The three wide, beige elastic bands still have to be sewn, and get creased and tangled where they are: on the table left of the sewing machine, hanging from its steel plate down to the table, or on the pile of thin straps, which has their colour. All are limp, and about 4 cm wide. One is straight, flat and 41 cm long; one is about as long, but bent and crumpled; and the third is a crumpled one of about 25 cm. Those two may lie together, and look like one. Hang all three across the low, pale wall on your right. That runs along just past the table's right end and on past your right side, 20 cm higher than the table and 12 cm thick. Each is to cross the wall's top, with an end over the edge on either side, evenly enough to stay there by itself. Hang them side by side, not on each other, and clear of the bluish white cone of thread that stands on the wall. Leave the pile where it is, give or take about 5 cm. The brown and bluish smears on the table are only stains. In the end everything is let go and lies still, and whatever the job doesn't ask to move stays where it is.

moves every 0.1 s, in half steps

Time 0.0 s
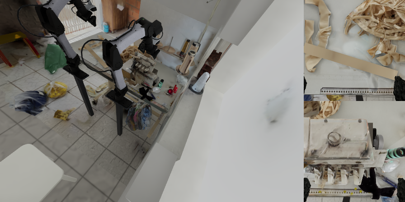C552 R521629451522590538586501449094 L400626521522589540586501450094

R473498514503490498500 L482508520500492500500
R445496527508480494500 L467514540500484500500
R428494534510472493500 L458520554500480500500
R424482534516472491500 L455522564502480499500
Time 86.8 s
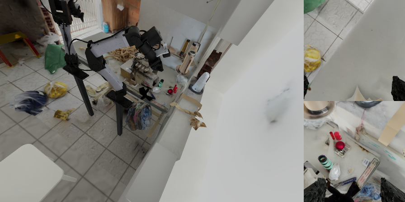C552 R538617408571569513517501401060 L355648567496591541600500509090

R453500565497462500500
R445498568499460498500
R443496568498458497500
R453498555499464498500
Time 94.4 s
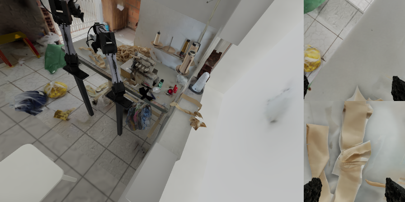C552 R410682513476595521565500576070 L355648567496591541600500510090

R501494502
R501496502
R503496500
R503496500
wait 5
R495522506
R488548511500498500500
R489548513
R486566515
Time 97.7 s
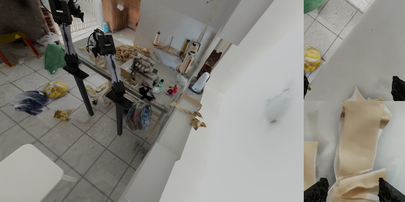C552 R405698518474594522563500577054 L355648567496591541600500510090

R503516498499500498491
R504514495496500498491
R506516491495500496491
R508516487495500496491
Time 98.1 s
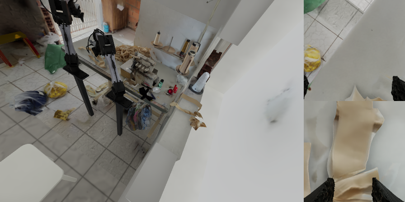C552 R404698519473593524563499577041 L355648567496591541600500510090

R508516487494500495491
R508514487492500496491
R510514486492500496491
R510514486492500496491
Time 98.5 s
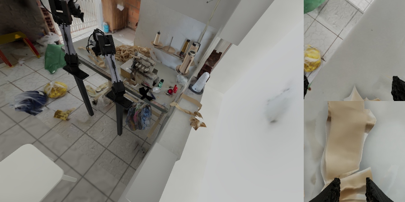C552 R404698520473593524563498577028 L355648567496591541600500510090

R508514487492500496491
R508514487492500496491
R508512487492500496491
R508512487492500496491
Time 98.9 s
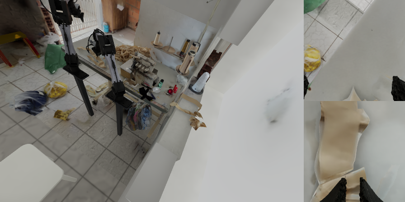C552 R404698520473593524563498577016 L355648567496591541600500510090

R508512487492500496492
R508510487495500496494
R506512488495500496495
R508512487495500496495
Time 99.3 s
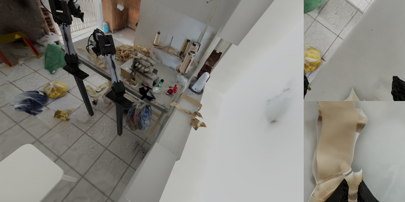C552 R404698519473593524563498577012 L355648567496591541600500510090

R508512487495500496495
R508512487495500496506
R508512487495500496500
R506512488495500496500
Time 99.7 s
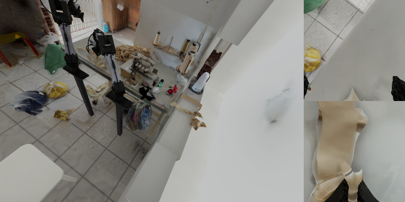C552 R404698519473593524563499577012 L355648567496591541600500510090

R506510488495500496500
R506510488495500496500
R508512487495500496500
R508512487495500496500
R508512487495500496500
R506512488495500496500
R506510488495500496500
R506510488495500496500
R506510488495500496500
R506510488495500496500
R506512488495500496490
R508512487495500496490
R506510488495500496490
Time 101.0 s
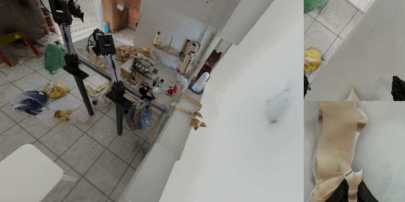C552 R404698519473593524563499577012 L355648567496591541600500510090

R506510488495500496490
R506512488495500496490
R506510488495500496490
R508512487495500496490
R508512487495500496490
R506510488495500496490
R506512488495500496490
R506512488495500496490
R506510488495500496490
R506512488495500496490
R509512489495500496490
R508512487495500496490
R506512488495500496490
R508512487495500496490
R508512487495500496490
R508492487495500496490
R510472486495500496490
R510454483495502496490
R510436483
R508412487500502500490
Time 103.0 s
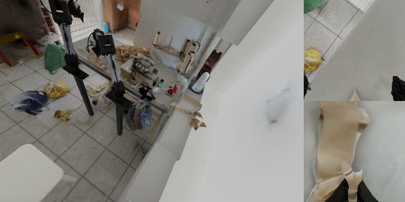C552 R406698516476595518563501577011 L355648567496591541600500510090

R505390497506504505490
R500362507515506511490
R494334516524506517490
R490336527528506519490
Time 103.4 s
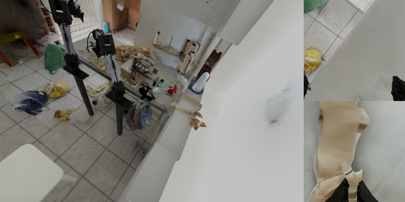C552 R408696511480597511564505577011 L355648567496591541600500510090

R485340535534506520490
R482348540535504522490
R483358542535504522490
R483364542534504520490
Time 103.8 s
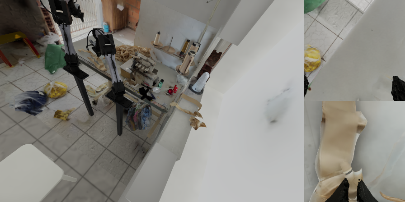C552 R409693510479597511565505576011 L355648567496591541600500510090

R480366541534504520490
R484340533535506522490
R488358525531504520490
R496362512527506518490
